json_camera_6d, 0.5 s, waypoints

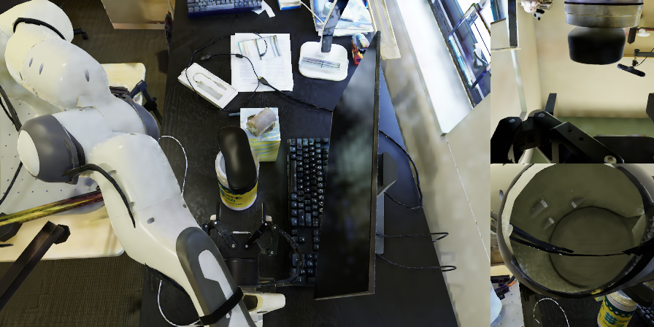R -8 81 649, 2 -94 35, -100 -2 1, 88. Camera 880, 0 -45 -89
{"arm": {"position": [-0.008, 0.081, 0.649], "rotation": [0.003, 0.352, 0.936, -1.000, -0.021, 0.010], "gripper": 0.088}}

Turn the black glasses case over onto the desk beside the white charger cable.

{"arm": {"position": [-0.007, 0.031, 0.695], "rotation": [-0.002, 0.158, 0.987, -1.000, -0.015, 0.000], "gripper": 0.088}}
